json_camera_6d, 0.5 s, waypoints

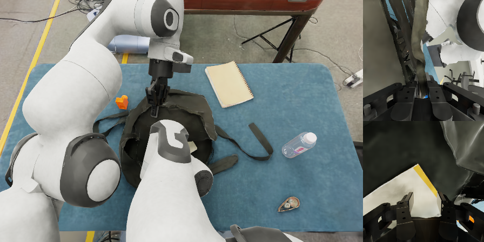R -64 117 842, -35 -11 93, -93 -10 -36, 40. L -80 -32 695, -16 95 26, -34 20 -92, 8. Camera 861, -1 -39 -92
{"right": {"position": [-0.064, 0.117, 0.842], "rotation": [-0.129, 0.989, 0.067, -0.928, -0.097, -0.360], "gripper": 0.040}, "left": {"position": [-0.080, -0.032, 0.695], "rotation": [0.929, 0.232, -0.289, -0.336, 0.200, -0.920], "gripper": 0.008}}

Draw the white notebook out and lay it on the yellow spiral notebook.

{"right": {"position": [-0.062, 0.124, 0.849], "rotation": [-0.048, 0.997, 0.053, -0.933, -0.026, -0.359], "gripper": 0.040}, "left": {"position": [-0.081, -0.032, 0.696], "rotation": [0.931, 0.227, -0.287, -0.332, 0.199, -0.922], "gripper": 0.000}}
